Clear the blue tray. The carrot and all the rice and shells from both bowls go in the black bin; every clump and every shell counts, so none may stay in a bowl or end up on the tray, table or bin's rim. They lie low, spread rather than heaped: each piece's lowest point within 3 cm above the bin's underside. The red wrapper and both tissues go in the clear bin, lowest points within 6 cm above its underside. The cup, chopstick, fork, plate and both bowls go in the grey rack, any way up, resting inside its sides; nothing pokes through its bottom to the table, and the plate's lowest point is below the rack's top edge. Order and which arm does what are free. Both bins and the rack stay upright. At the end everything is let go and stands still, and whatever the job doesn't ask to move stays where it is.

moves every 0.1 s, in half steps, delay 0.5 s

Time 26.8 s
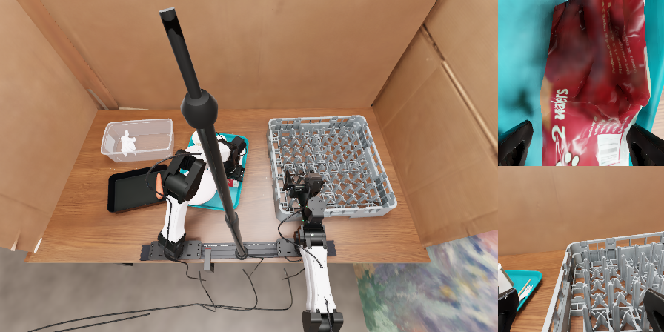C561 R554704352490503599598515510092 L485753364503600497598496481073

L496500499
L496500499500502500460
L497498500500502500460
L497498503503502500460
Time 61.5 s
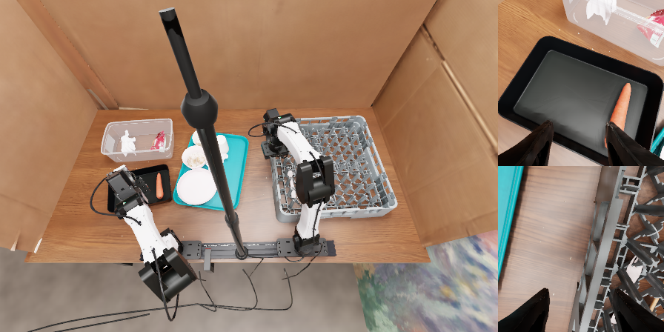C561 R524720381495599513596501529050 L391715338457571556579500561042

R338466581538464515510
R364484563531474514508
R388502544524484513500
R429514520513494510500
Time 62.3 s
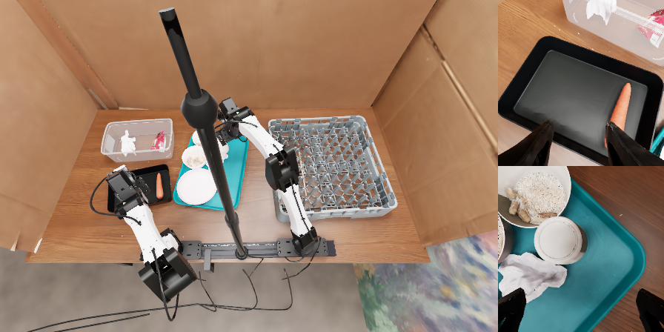C561 R481723404476591534582500557082 L391715338457571556579500561042

R484484504506500506500
R484480504506500506500
R484480504506500506500
R486480503504500504500
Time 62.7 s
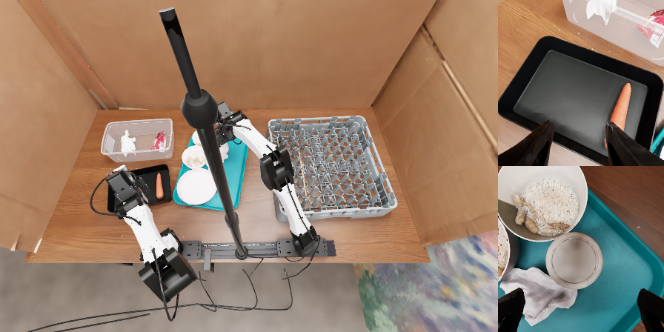C561 R476728405475590535581500559083 L391715338457571556579500561042

R487480504506500503500
R490480507506500503500
R493482507506500503500
R497486506
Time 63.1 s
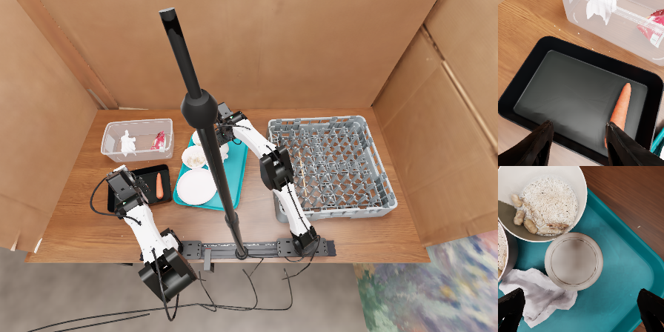C561 R475728405475590535581500558083 L391715338457571556579500561042

R500492503
R500492503
R499492501
R500492503
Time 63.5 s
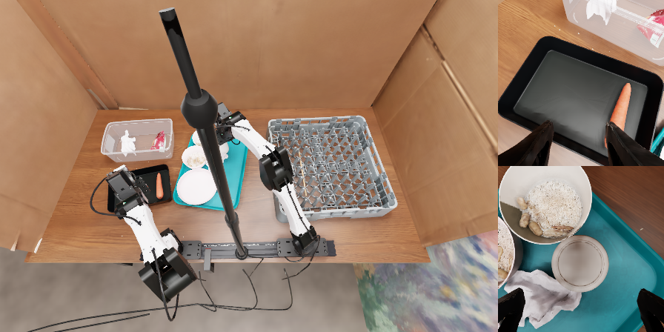C561 R474727405474590536581500558083 L391715338457571556579500561042

R500494500
hold
hold
hold
R496516501
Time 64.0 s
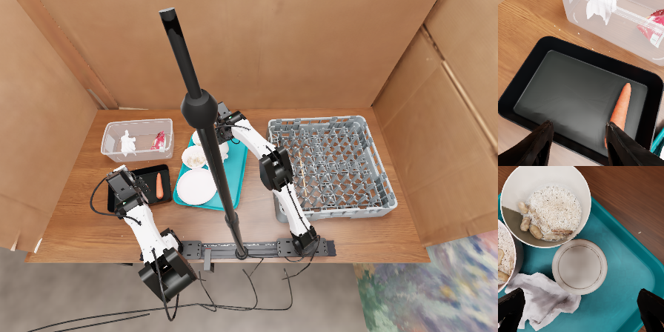C561 R473726406474589537581500558083 L391715338457571556579500561042

R492532503
R490560504500500500500
R493592501
R499606496492500494500
R503610494490500493500
R506596489489500492500
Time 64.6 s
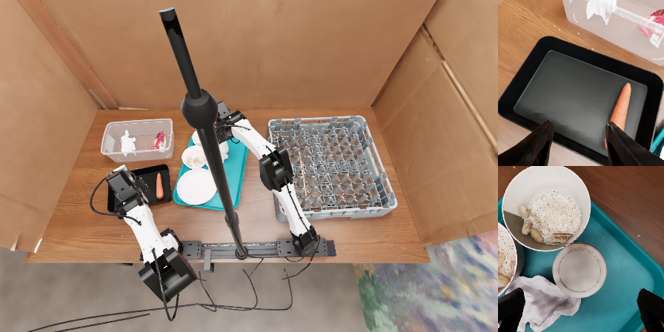C561 R473725407472588539581500558083 L391715338457571556579500561042

R508580486489500492500
R508558489490500493500
R508544489492500494500
R508544489492500494500
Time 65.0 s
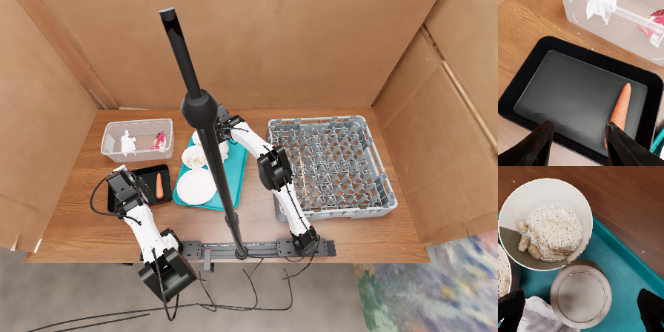C561 R470731410469585543581500559083 L391715338457571556579500561042

R508544489492500494500
R508544489492500494460
R508544489492500494460
R508544489492500494460
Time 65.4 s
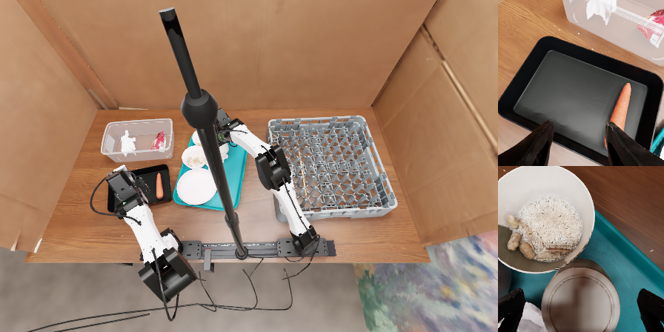C561 R470736410470585542581500558083 L391715338457571556579500561042

R508544489492500494460
R508542489492500494460
R510542487492500494460
R527512487492500494490
R545482486492498494490
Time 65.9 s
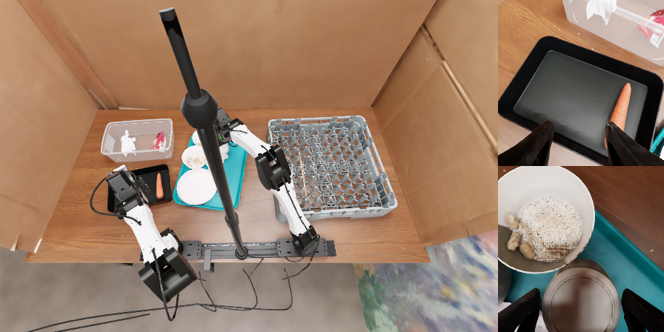C561 R470736410470585542581500558059 L391715338457571556579500561042

R548446486494498497490
R548408491500500500490
R535404501503500503490
R518402510504500504490
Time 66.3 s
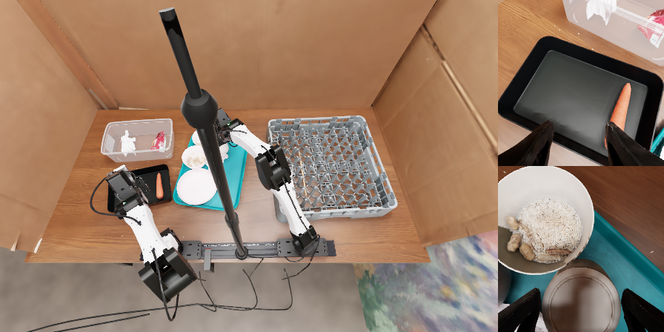C561 R469736411469585543581500558059 L391715338457571556579500561042

R504404516510498507490
R493414527514498511490
R497438520511498508490
R499442518511498508490
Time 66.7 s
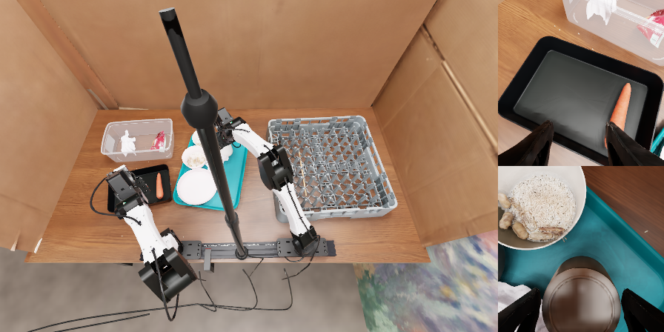C561 R475736407474589537581499558059 L391715338457571556579500561042

R499446518511498508490
R500446517510498510490
R500446517510498510490
R499448516509500508490
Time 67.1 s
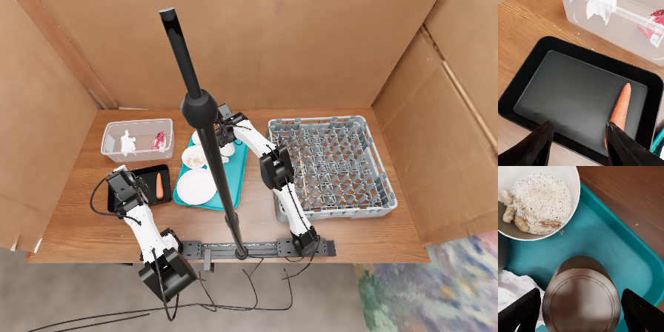C561 R477731406476590535582499558059 L391715338457571556579500561042

R496452513509500508490
R496462504506498506490
R499476499
R499478499
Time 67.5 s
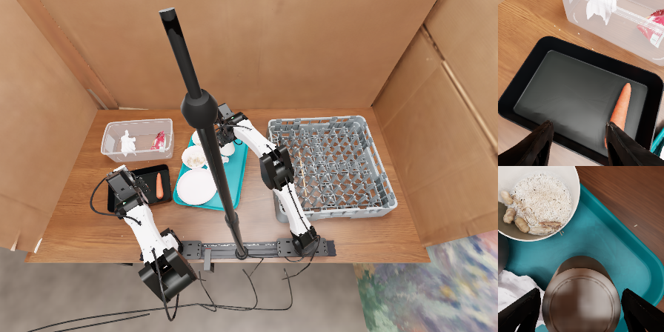C561 R477730407476590535581499558059 L391715338457571556579500561042

R500480500
R500486500
R500494500
hold
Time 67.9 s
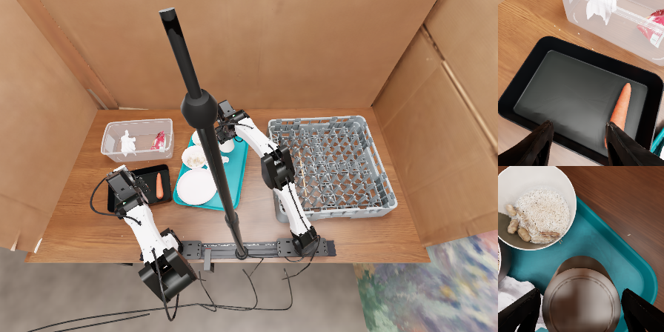C561 R477727409473589538581500558059 L391715338457571556579500561042

R503504500
R501506501
R500506500
R500506500
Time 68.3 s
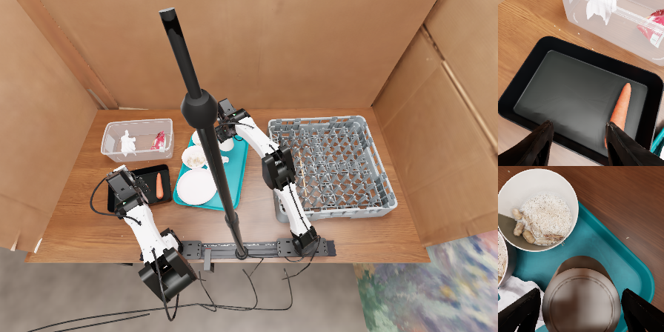C561 R476724409472588539581500559059 L391715338457571556579500561042

R500504500
R500504500
R500504500
R500504500
R525480500503514500490
R554456500504526499490
R593438500503538500490
R622430503503548500490
R651440504501556499490
R664454502499562496490
R671472498496566496490
R673482500496568496490
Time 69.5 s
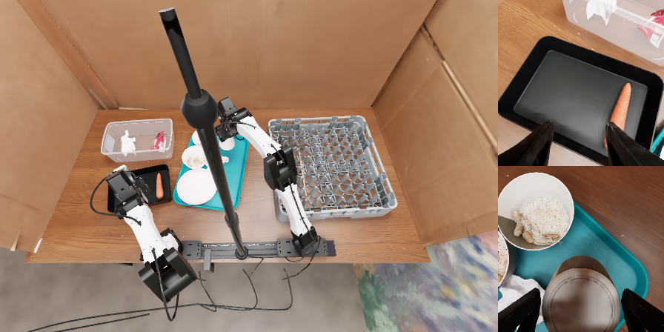C561 R479719408473587541584500555059 L391715338457571556579500561042

R675494497494568497490
R677502498494570497490
R678524497490570496490
R675542500487572493490
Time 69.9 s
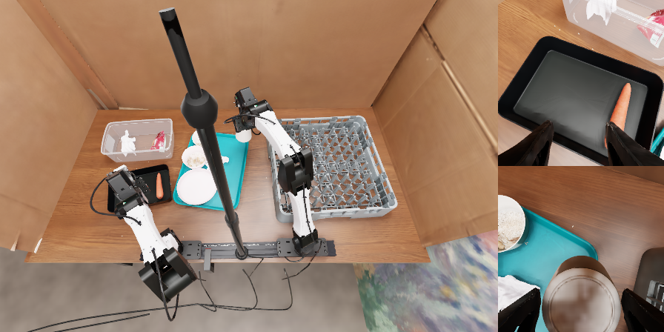C561 R502705410483586549595501531059 L391715338457571556579500561042

R674552504486570494490
R673556511487570493490
R670552514489568497490
R664546514492568500490
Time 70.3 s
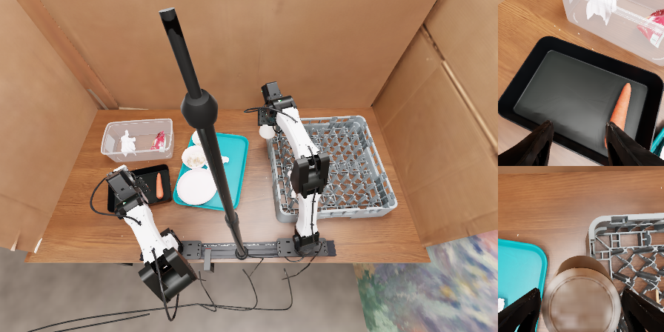C561 R534700411502586550600502492059 L391715338457571556579500561042

R646544510493560501490
R627544508494552500490
R583544504497530497490
R548540500499512493490
